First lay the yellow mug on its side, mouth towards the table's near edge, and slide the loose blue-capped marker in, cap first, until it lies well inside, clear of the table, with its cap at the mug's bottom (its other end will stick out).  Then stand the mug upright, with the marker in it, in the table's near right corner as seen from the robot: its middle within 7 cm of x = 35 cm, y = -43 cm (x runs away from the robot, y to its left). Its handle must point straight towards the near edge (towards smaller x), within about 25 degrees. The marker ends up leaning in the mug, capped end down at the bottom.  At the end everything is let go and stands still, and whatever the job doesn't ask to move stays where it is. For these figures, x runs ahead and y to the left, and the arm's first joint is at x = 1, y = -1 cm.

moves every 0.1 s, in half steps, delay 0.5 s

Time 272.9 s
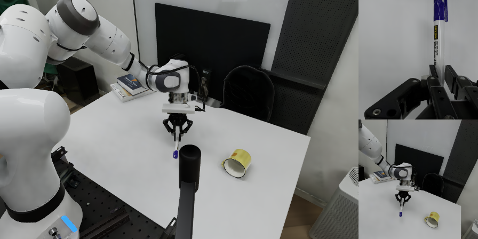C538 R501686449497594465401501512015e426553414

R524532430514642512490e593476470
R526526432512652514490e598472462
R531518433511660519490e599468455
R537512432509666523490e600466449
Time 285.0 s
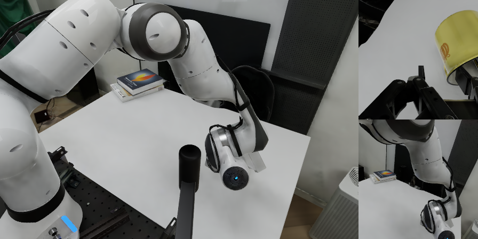C538 R554683424516557581542570442044e484543377

R522528501497506494500
R520528501497506494500
R516526500497504494500
R510522501
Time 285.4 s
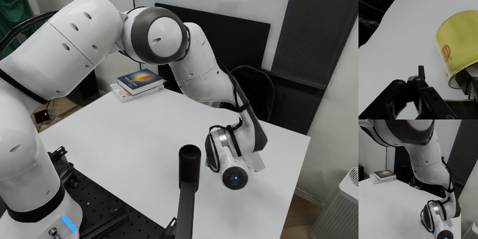C538 R554684426517556581542570442044e484545378

R506512499
R504502497
R504494497
R502492498
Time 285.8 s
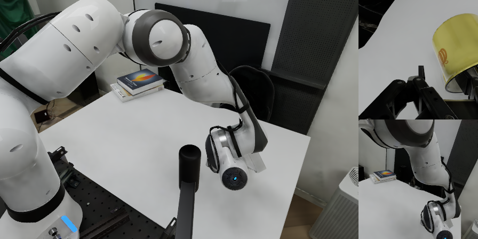C538 R556686426519556580541570441044e484547378

R500492498
R496494499
R496494501
R496494501
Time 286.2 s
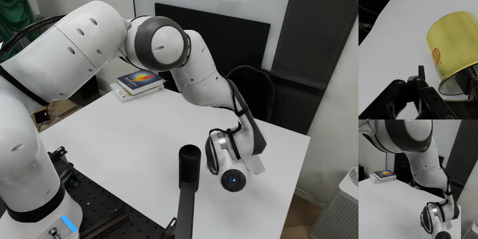C538 R557689426520557580542568441044e485549379

R496494501
R496494501
R496494501
R496494501
R496494501
R494496499
R494496499
R494498499
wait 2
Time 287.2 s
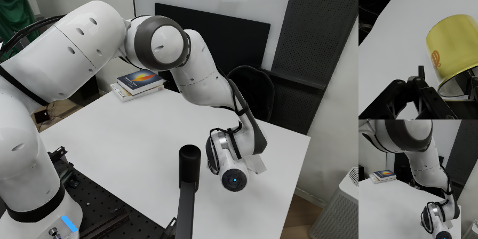C538 R558688426520557580543568440044e484549379

hold
hold
hold
R502500500500500500460
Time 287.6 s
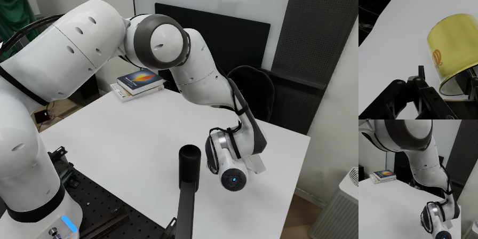C538 R557688426520557580542568440044e484548379

R502500500500500500460
R502500500500500500460
R502500500500500500473
R502500500500500500489
R502502498498500500489
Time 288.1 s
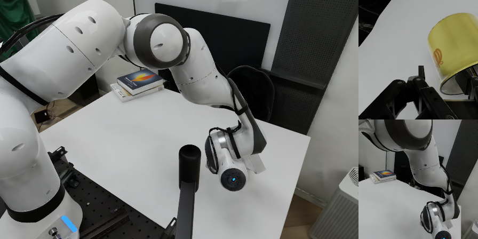C538 R557688426520557580542568440043e484548379

R503504495498500500489
R501504496
R502504498
R502502498
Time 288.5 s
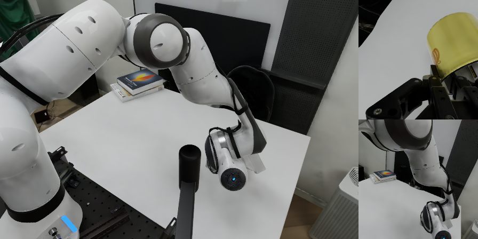C538 R557687427520557580542568441011e484548379

R502504498
R501488490484496500490
R499472482470492500490
R496462470456488500490
R489454463450486501490
R482448460450486503490
R480444460452486503490
R479448453452486503490
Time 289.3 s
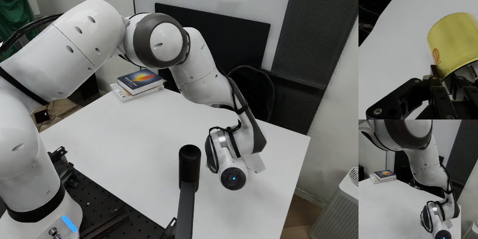C538 R558687426520560578544566438010e483546380

R480452446452488503490
R481458438452488503490
R482462432452488503490
R482466428452488503490
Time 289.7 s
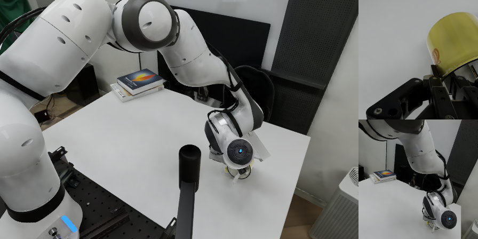C538 R557683418516579559549546426010e476539384

R481468424452488501490
R482472420449488499490
R482476418449488499490
R482480418449488499490
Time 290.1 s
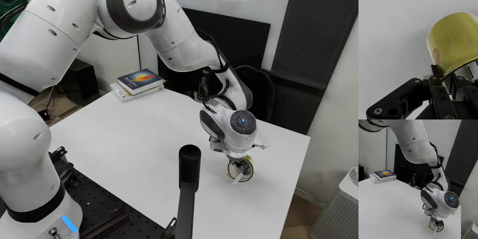C538 R555678409512592538555525421010e469534389

R486486415447488498490
R491492410445488498490
R495498408443488496490
R499504407443488496490
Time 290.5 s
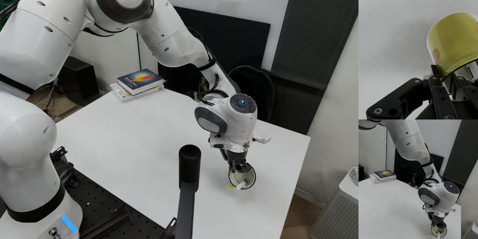C538 R552676396509599514562505421010e463533394

R501506407441486496490
R503508409441486496490
R503508411441484496490
R506508416439484499490
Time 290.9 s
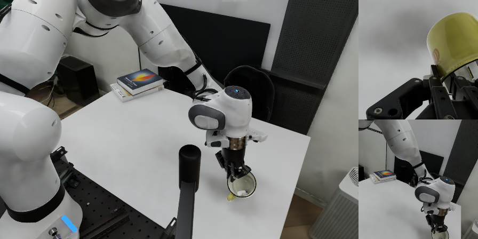C538 R548675383508599491567488427010e456535399

R506508418439484501490
R509508424442482506490
R514510431445480510490
R518514443461482522490
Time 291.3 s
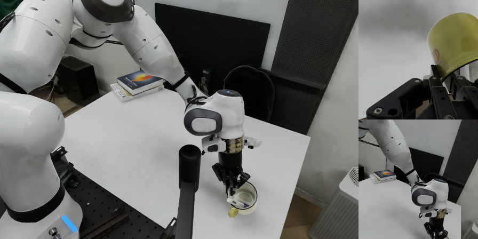C538 R545677370509594467573471438010e449544406

R521514450472486530490
R525504466483492525490
R527504474494494525490
R525506478497496523490
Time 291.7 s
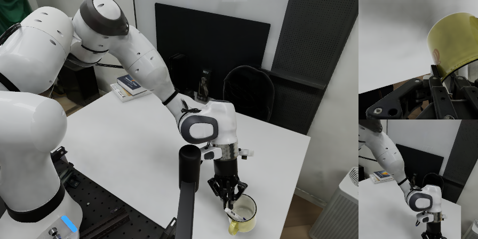C538 R542681358508584446580463454010e445556411

R519508481499496522490
R514510486499498520490
R513508490498498516490
R512506496495496511490
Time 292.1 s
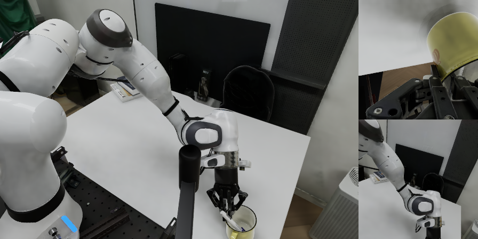C538 R541685352501580439587469461010e448562411

R512506500495496507490
R512508500493496505490
R512508500493496505490
R514504496492496503490
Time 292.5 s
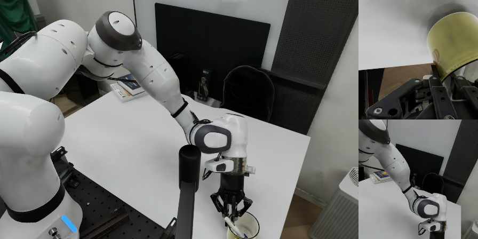C538 R542688349493581442589479460010e454563408

R515500494492498503490
R515500494492498503490
R515500494492498503490
R515500494492498503490
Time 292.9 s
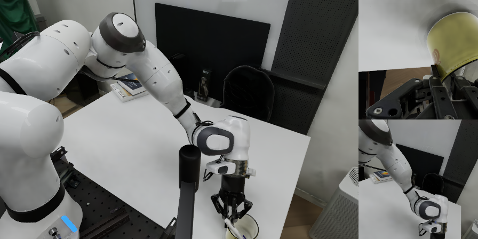C538 R542690350492582443590481460010e456563407

R515500494492498503490
R513500494492498501490
R511502492494498499490
R507502495
R503502495
hold
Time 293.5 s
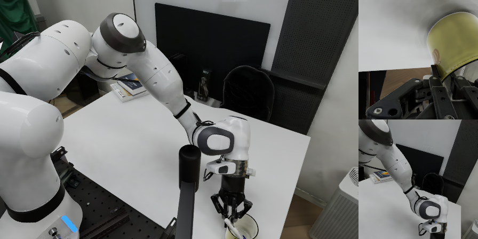C538 R542689350491581442590482461010e456564407

hold
hold
hold
R496502501498502498525
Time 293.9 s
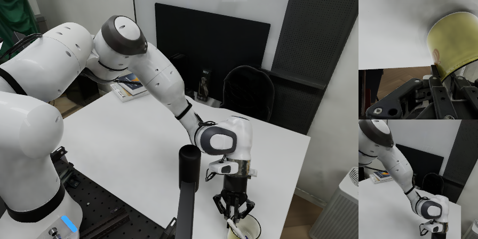C538 R544689349491580440591482463010e457565407

R496502501498502498525
R496502501498502498525
R496502501500500500515
R496498503
R497496507
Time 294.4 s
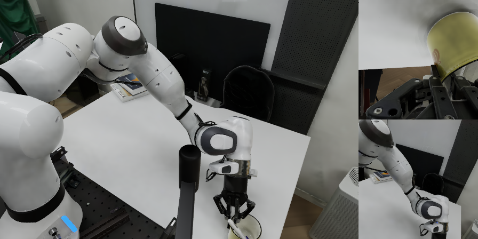C538 R544689349492580440591481463010e457565407

R497496507
R497496507
R497496505
R496496503
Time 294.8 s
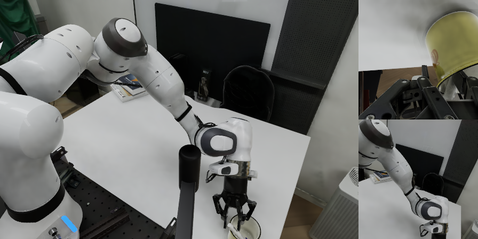C538 R544690348492579439591480462035e457566407

R496496503
R496496501
R499468520
R501440538
R503404562502502500516
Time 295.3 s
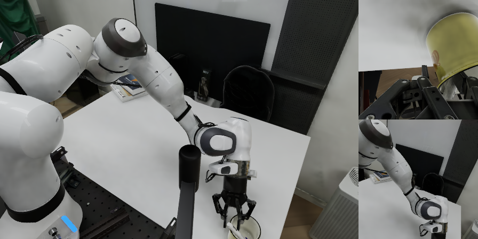C538 R544690349492579439591480463035e456566407

R501382579502502502516
R500372585502502502540
R498372581502502502536
R496412553500502500533
R494454525500502500520
R494488503498502500507
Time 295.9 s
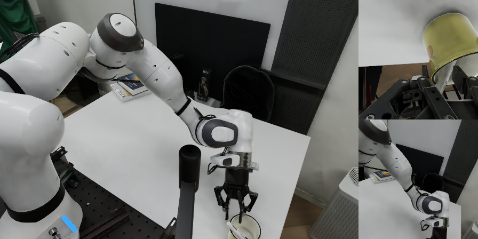C538 R546680356492579439591480463048e453561408

R494504489
R496506488
R499506492
R501504496
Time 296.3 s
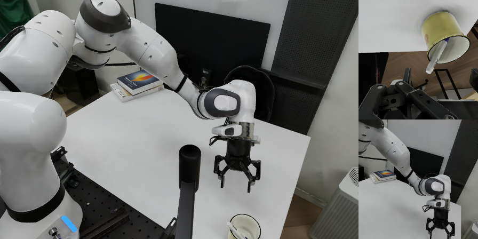C538 R546664367492580440591481462084e448553409

R502504498
R504502497
R504502497
R506502497
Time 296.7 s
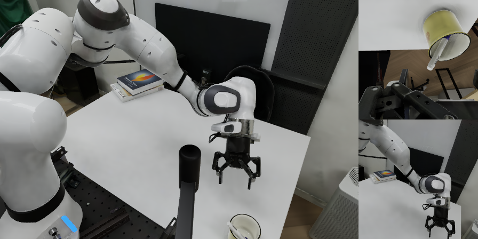C538 R545664366491579440590481462084e447552409

R506502499
R504502499
R504502501
R504502501
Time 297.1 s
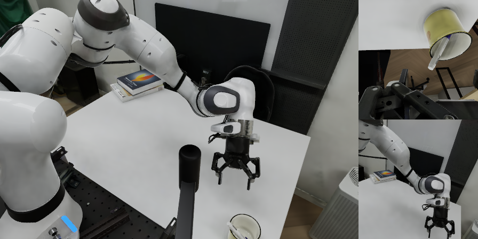C538 R545664366491579439590481462084e447552409

R505500503
R505500503
R505500503
R503500504
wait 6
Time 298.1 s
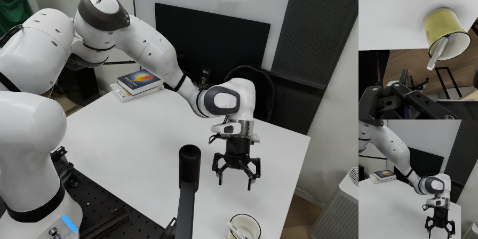C538 R546664366491579439590481462084e447552409

hold
hold
hold
hold
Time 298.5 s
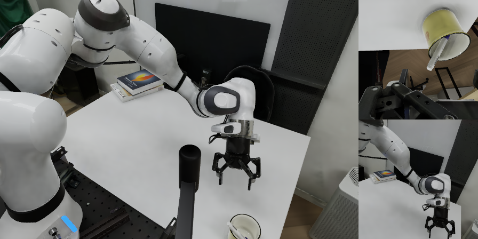C538 R546664366492579439590480462084e447552409

hold
hold
hold
hold
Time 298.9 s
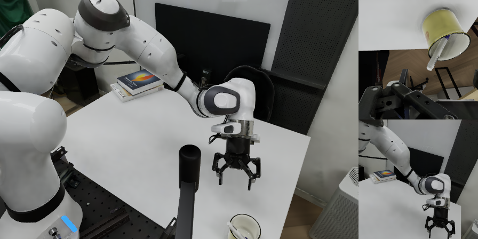C538 R546664366492579439590480462084e447552409

hold
hold
